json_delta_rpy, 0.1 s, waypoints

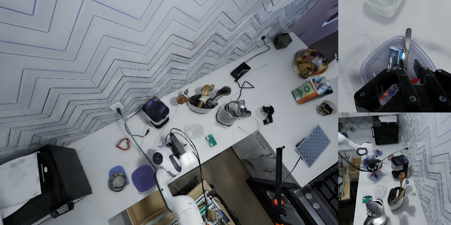R 481 -227 91, -3 -43 -90, -100 6 0, 26. Camera 426 -112 1348, 24 -18 -95, -60 -80 0

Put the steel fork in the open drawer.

{"arm": {"position": {"x": -5.2, "y": -16.9, "z": -28.0}, "rotation": {"roll": 0.2, "pitch": 0.2, "yaw": 0.0}}}
